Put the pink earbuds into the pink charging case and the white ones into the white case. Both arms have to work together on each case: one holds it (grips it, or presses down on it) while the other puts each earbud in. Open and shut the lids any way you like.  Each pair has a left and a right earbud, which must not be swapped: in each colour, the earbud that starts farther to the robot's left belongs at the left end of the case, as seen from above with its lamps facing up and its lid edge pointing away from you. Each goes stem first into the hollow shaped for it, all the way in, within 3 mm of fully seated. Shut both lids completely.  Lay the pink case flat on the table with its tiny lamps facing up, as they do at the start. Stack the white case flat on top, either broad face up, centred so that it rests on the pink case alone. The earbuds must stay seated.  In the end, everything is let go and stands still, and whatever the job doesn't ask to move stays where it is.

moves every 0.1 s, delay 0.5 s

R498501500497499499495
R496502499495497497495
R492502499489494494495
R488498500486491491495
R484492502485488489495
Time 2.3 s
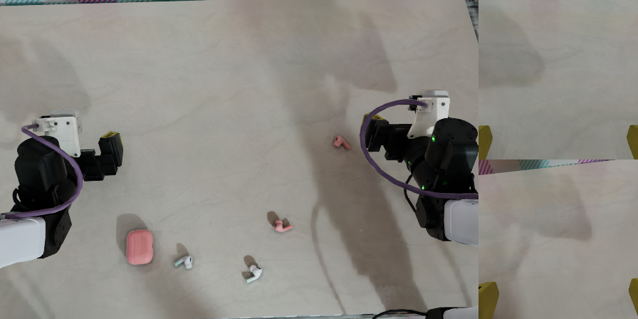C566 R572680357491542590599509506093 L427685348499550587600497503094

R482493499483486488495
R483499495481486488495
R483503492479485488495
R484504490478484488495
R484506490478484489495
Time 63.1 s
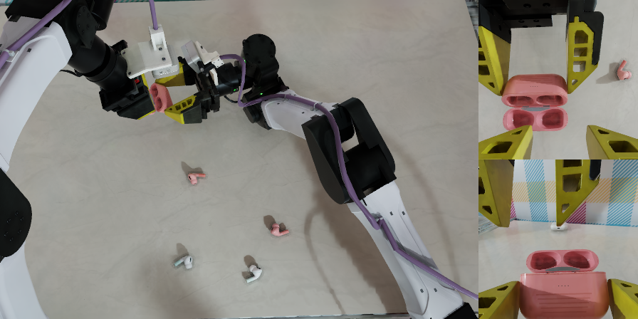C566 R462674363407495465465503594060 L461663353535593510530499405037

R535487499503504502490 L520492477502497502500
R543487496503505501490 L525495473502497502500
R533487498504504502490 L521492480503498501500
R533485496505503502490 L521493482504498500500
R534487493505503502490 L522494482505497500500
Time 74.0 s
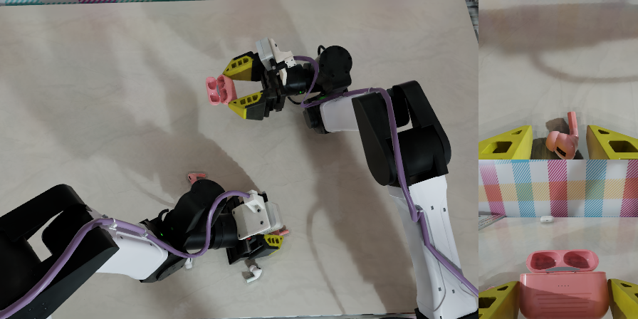C566 R492673367402495480480503598060 L516696307585550519522500402036

L498503498499500501495
L498503498499500501495
L498502498499500501495
L498503498499500501495
L498502498499500501495
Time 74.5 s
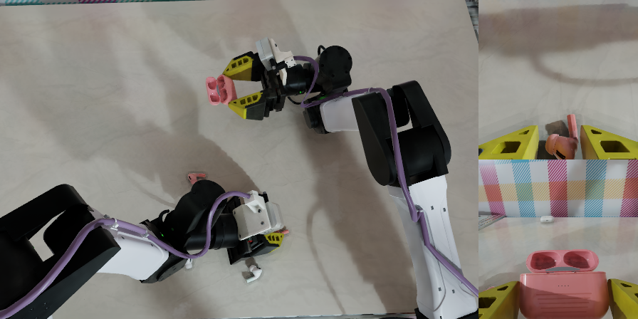C566 R492673367402495480480503598060 L517695307585549519522501402027

L498503498499500501495
L498503498499500501495
L498502498499500501508
L498502498
L498502498
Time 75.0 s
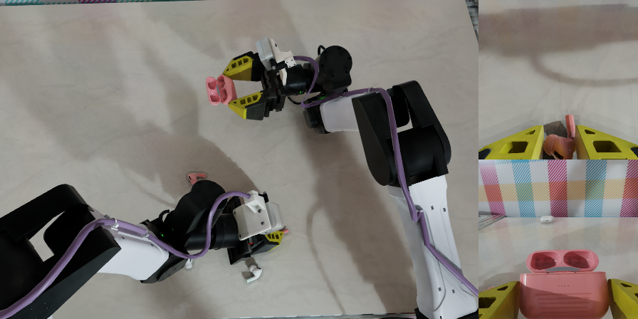C566 R492673367402495480480503598060 L517695307585549519522501402021

L498502498
L498502499
L498502499
L498502499
L498502499
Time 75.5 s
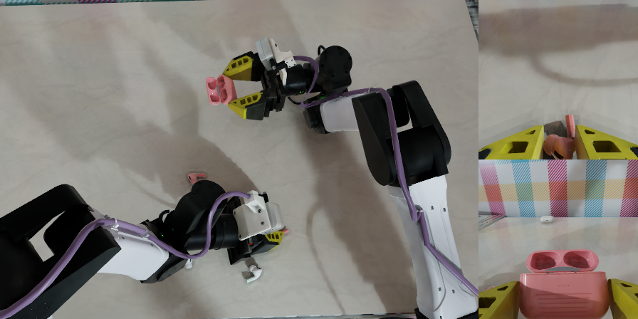C566 R492673367402495480480503598060 L517696307585549519522501402021

L498502499
L498502499
L498502499
L498502499
L498502499
L498502499
L498502499
L499502499
L499502499
L499502499
L499502499
L499502499
hold
L500501500500500500514
L500501499500500500513
L501499500501500500508
L502497503
L502497504
L502497503
L502497503
L501498503
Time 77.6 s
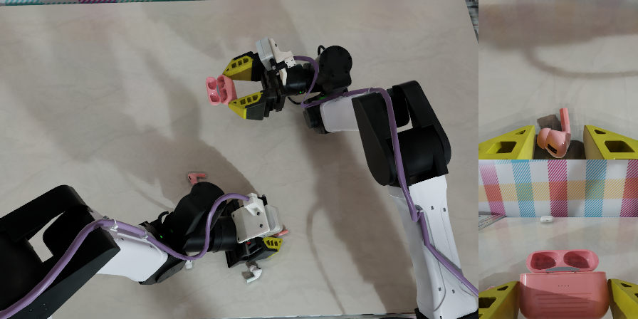C566 R492673367402495480480503598060 L516697306585550517521499402033

L502497503
L501498503
L502498503
L501497503
L501498503
L501498503
L501497503
L501498503
L501498502
L502497502
L502498501
L502498501
L502498501
L502498501
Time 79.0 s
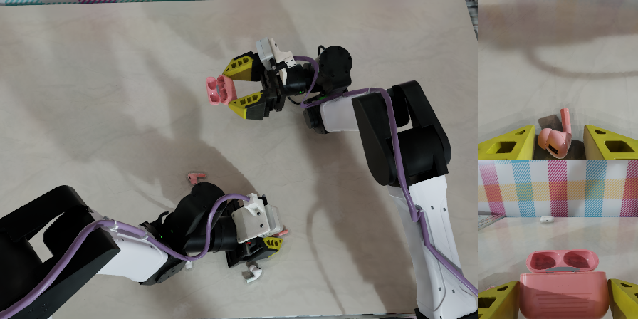C566 R492673367402495480480503598060 L516697306584550518521500402033

L502498501
L502498501
L502498500
L502498500
L502498500
L502498500
L502498499
L502498499
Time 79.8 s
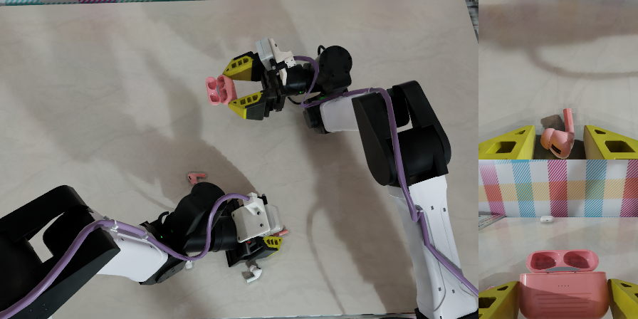C566 R492673367402495480480503598060 L516697306584550519522500402033

L501498499
L500499500
L500501500
L500500499500501499495
L501500498500502499495
L501500498499502499495
L501500498499502499495
L501500498499501499495
L500501498499501499495
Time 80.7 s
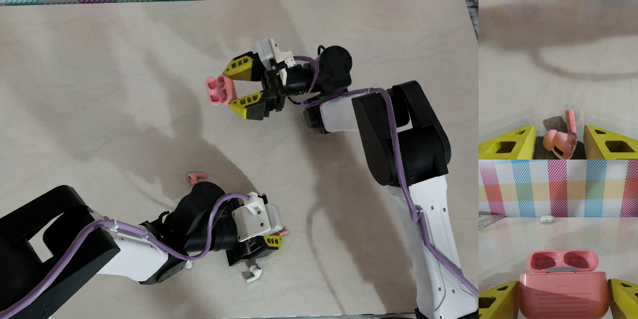C566 R492673367402495480480503598060 L516696307584550520522501403032

L500501498499501499495
L500501498500501499495
L500501499500500500495
L499501500500500500495
L499501500500500500495
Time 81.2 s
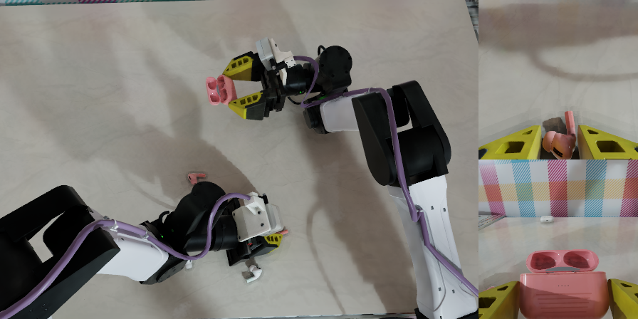C566 R492673367402495480480503598060 L516696307584550519522501402024

L499501500500500500508
hold
hold
hold
hold
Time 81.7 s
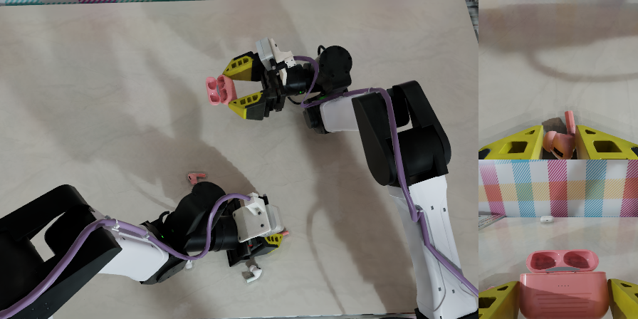C566 R492673367402495480480503598060 L516696306585550518521500402022

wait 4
L499491499
L499480499
L493467504500499502500
L489455508501498504500
L487451512502498504500
R498499500 L482458516502497508500
R496498500 L474469518501497512500
R495496500 L468475519500496514500
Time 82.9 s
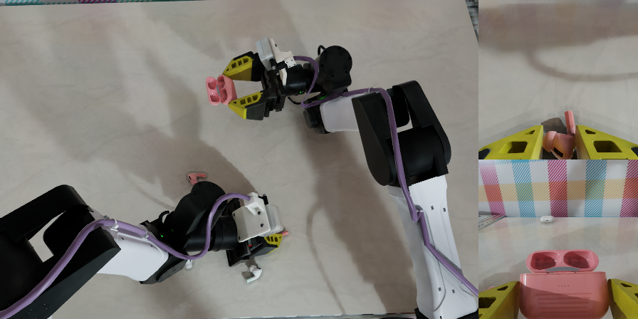C566 R492673367402495480480503598060 L516695306584551518521500402022

R496496501 L473481513500497512500
R493492500500500500490 L473481512500498512500
R489489499501499501490 L470479513500498513500
R485485499501498501490 L466473520501497514500
R485483499 L472473515501498511500
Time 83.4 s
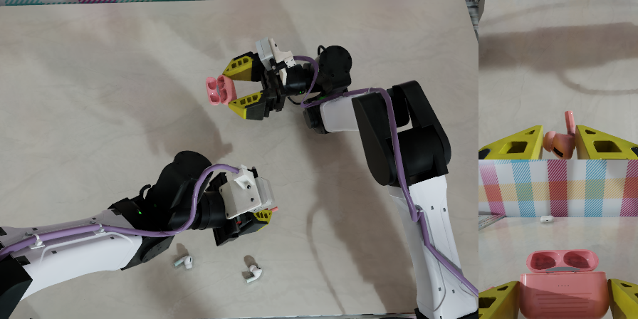C566 R492674367402495480480504598060 L509680313581554524525504403022

R484483500 L471475513501498512500
R483483500501498501490 L467479512499499513500
R482481501 L462476517499498514500
R484480502503499501490 L469478513500498512500
R483484500502499501490 L469482510498499512500
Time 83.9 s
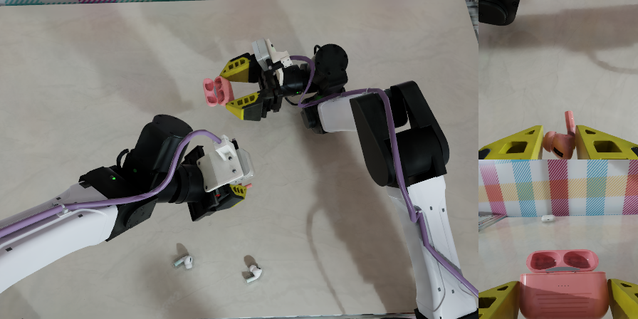C566 R490674367402496479479505598060 L499674322572564527529507405022

R483484500503498501490 L466487510496500514500
R481481501504498502490 L460485516495499515500
R483483501504498502490 L467491511495499513500
R483488500502499501490 L467496507493500513500
R482494500501499501490 L465497506491501514500
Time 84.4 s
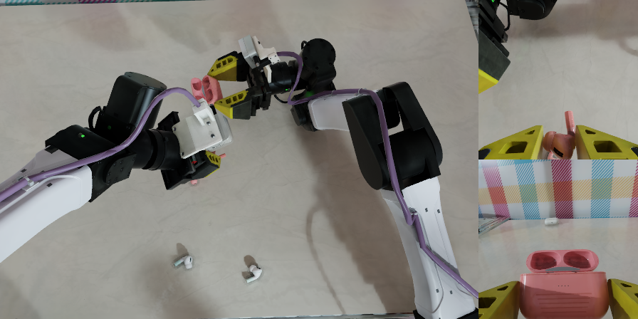C566 R485672366403496476476507597060 L488666330563572529531511406022

R481496500500498500490 L461493514491500514500
R483496500 L467493508492501512500
R483499500501498500490 L467496504491502512500
R483502500 L466497503489502512500
R481503500501498501490 L461496510488501512500
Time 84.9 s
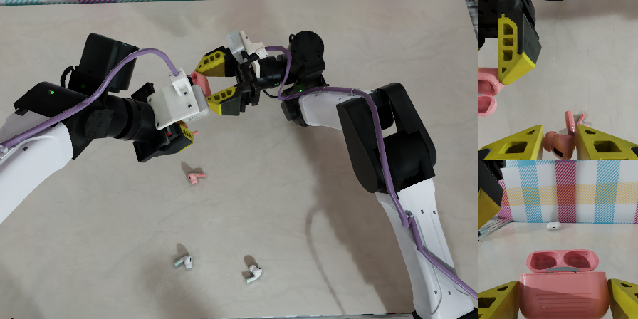C566 R479669366404495473473505596060 L477661339554579529532512406022

R483503499 L467497504489501510500
R480504499500498501490 L470504501488502510500
R479505498500498500490 L475508499487503509500
R481502499 L480508498489502508500
R482503499500498500490 L490512493490502507500
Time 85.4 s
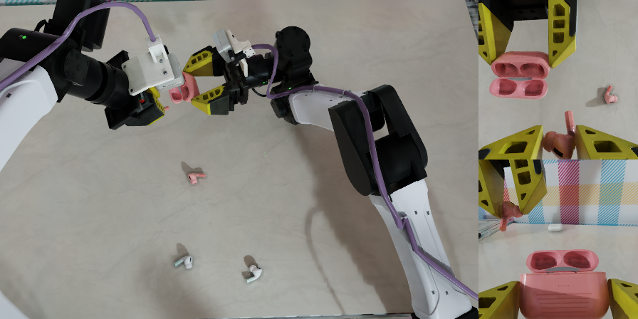C566 R474668365405496471470504595060 L464657349546585525532510406022

R485504500 L499513487492502505500
R486505501 L505512489494502504500
R488505499500499500490 L505512491495501503500
R488503499 L506514490494501503500
R490499499 L506513490494500503500
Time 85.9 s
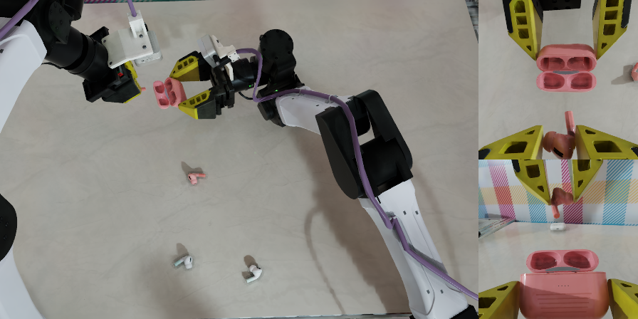C566 R468671364406496468467505594060 L454659358540590519532507405022

R491499499 L506514490494500503500
R492500499 L506514490495500503500
R491500499502499501490 L506514490495500503500
R491501499 L506514491495499503500
R492500499 L505512491495499503500
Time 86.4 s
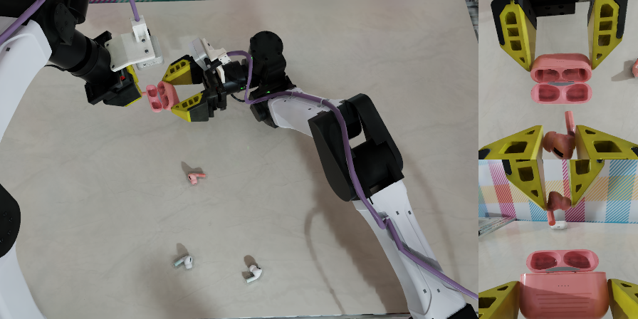C566 R465674364406496466466506594060 L455662358539591517531505405022

R493499498 L503510491494498503500
R494498499 L502509490494498503500
R495497499 L501508489494498503500
R495497499 L501507489494498503500
R495498499 L501507489494498503500
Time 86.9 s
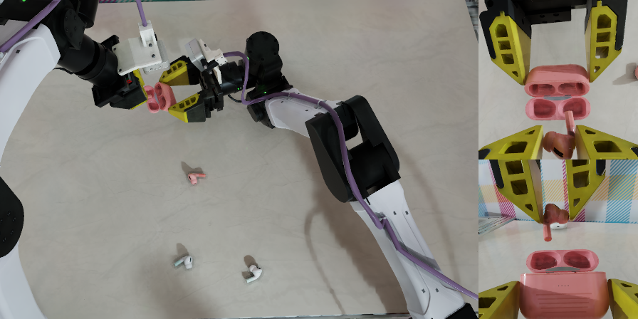C566 R463675364406496466465506594060 L457664358539591517529505404022

R495498499 L501506489494499503500
R497499499 L500505491495499502500
L498504492496499501500
L498503494497500501500
L499501496
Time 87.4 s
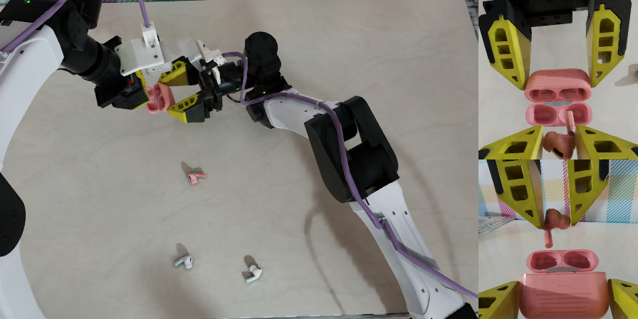C566 R463674364406496465465505594060 L457665359538591517530505405022

L499499498
L500498500
L500498501
L500498502
L501498502
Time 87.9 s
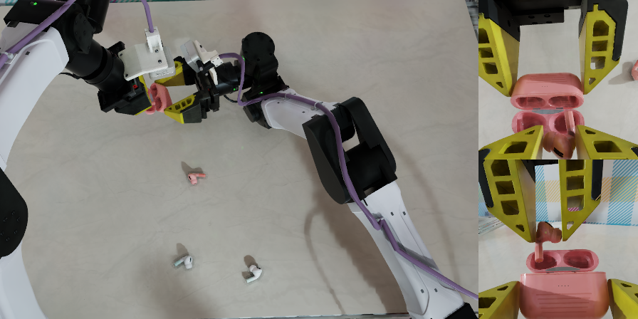C566 R461674363406496465465504593060 L457667356536592513531502405022

L501498502
L501498502
L501498502
L500498502
L501498502
L501498502
L500498502
L500498502
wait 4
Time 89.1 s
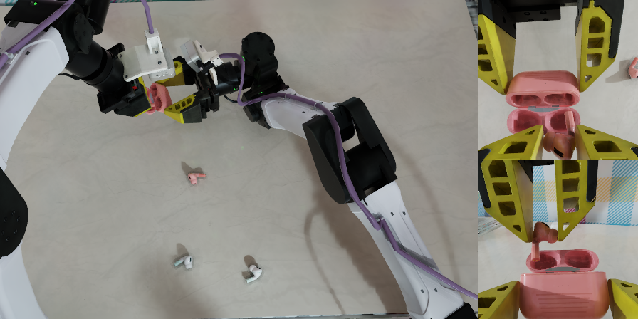C566 R461674363406496465465504594060 L457667356536593513531501405022

L501502500
L503504500
L505506501
L506508501
L507509501
L507509501
L506509501
L504508501
L503508500
L502508500
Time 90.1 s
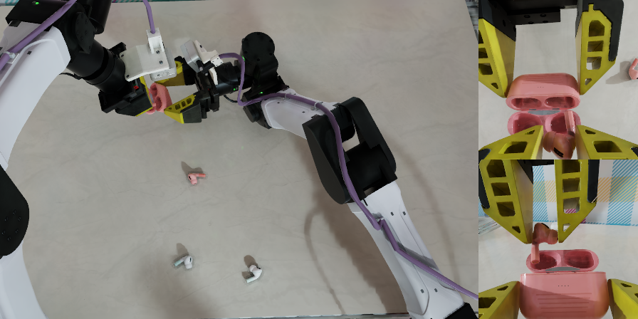C566 R461674363406496465465504594060 L458667356536593512530501405022

L502508499
L501508499
L501508499
L501507499
L501505500
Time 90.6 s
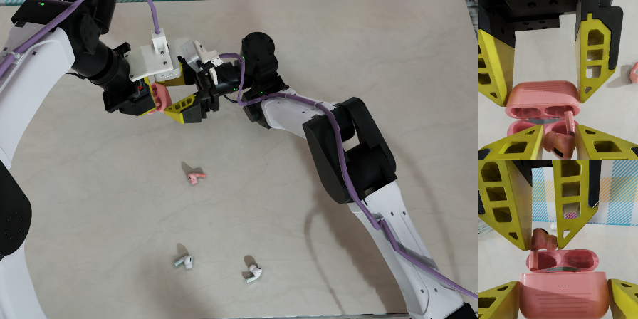C566 R461674363406496465465504594060 L459668357536592513529502404022

L500502500
hold
hold
hold
hold
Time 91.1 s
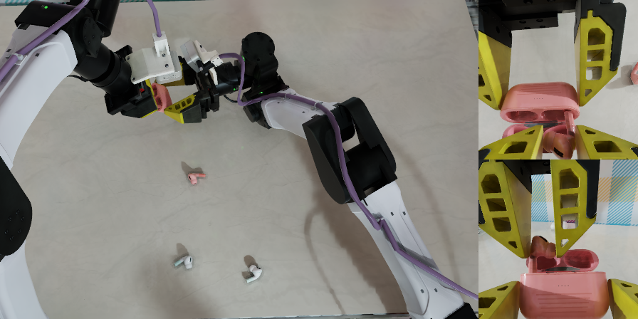C566 R461674363406496465465504594060 L460669356536592512529501404022

L500501498
L501502496
L503503495
L504503493
R500497500 L505499495
R500495500 L505496496
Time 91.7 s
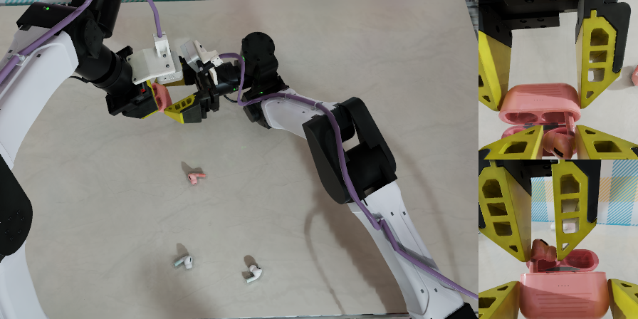C566 R461674363406496465465504594060 L460670356536592513530501405022

R500494500 L505492499
R500494500 L506489501
R500495500 L507488502
R500495500 L507488504
R500495500 L506488502
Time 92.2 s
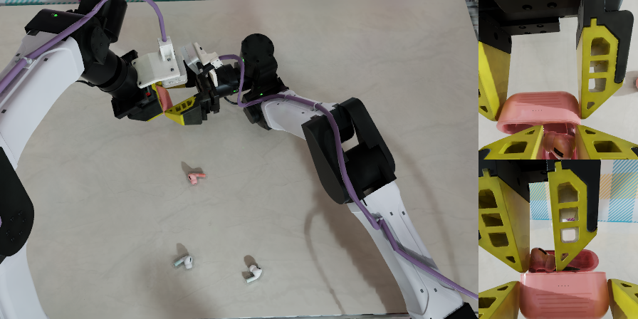C566 R461676363407496465465506593060 L462673357536592513530502405022

R500495500 L506489502
R499496499 L506489501
R499496499 L506489501
R499496500 L506489501
R499496500 L506489501
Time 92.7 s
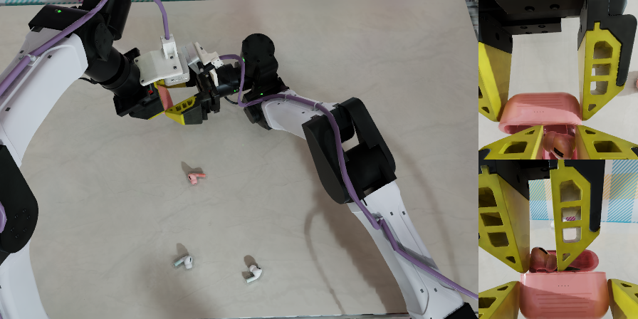C566 R462676364406496465465505594060 L462672357534593512531501405022

R499497500 L506490501
R499497500 L505490501501501497500
R499498500 L505491501502501497500
L505493501501501497500
L505495500
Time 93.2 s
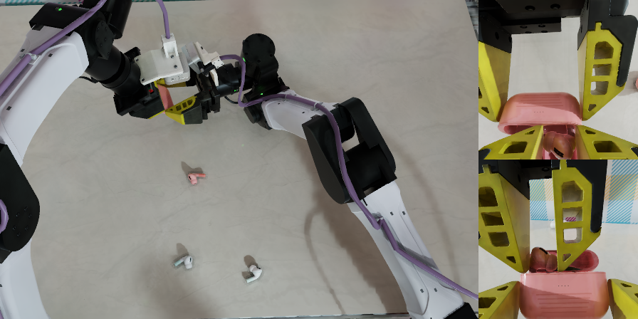C566 R462675364406496465465504594060 L462672357534593512531501405022

L505495500
R499502500 L505496500
R499503500 L504496500
R499502500 L504497500
R500503500 L504497500
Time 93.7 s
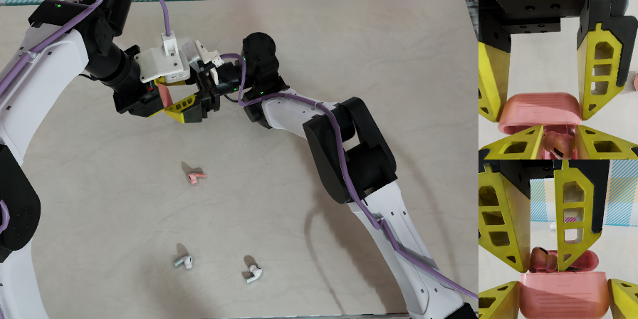C566 R462674364406496465465503594060 L462671357534593512531501405022

R499503500 L504497500
R500503500 L504497500
R500502500 L502499500
R499503499 L500501500
R499503499
R499503499
R499503499 L500501500501500498514
R499503499 L500501500501500499507
R499502499 L496503500
L488506500500498506500
L485507499500498507500
L485507499500498507500
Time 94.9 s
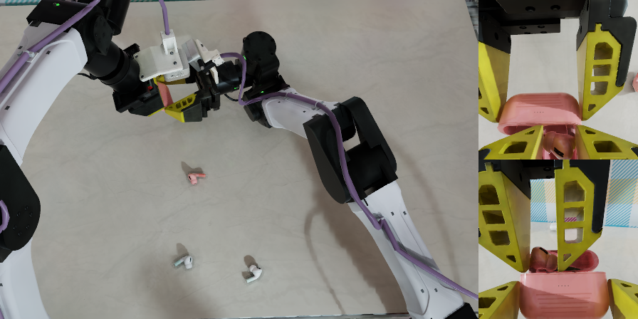C566 R462674364406496465465503594060 L463670358536593512531500405024

L487506499500498507500
L489503500501498506500
R502501501 L490503500500499506500
R503501501 L487496498500499505500
R503501502 L485490497500499504500
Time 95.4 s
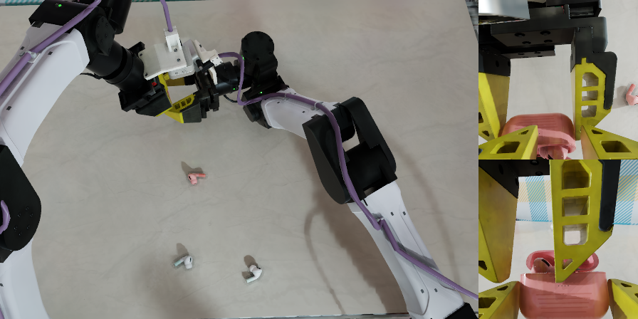C566 R461674364406496465465505593060 L466670358541590511529499404029

R502501501 L478477494499499504500
L472466491498499503500
L477463491
L484467488
L492478473498505494509
